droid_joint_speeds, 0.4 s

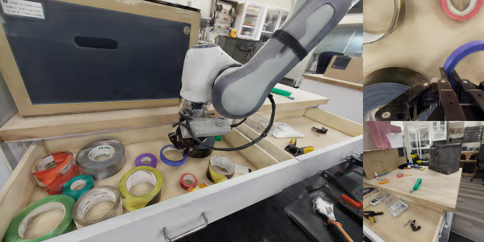R joints 38 44 5 -105 -14 150 61, 472 441 -108, 5 -1 -100, 15 99 0, 10. Camera 119 663 240, 77 -42 -47, -43 -90 10

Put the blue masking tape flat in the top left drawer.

[0.00, 0.04, -0.01, 0.02, 0.00, 0.01, 0.00, 1.00]
